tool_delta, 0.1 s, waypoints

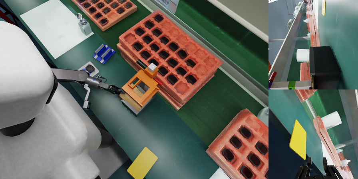R -41 788 -179, 87 12 48, 31 -88 -35, 27. L -60 783 264, 94 0 -34, 1 100 0, 4. Camera 851, 0 94 34, 100 0 0

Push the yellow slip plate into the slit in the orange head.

R494478501498499475499 L501499501500499499496
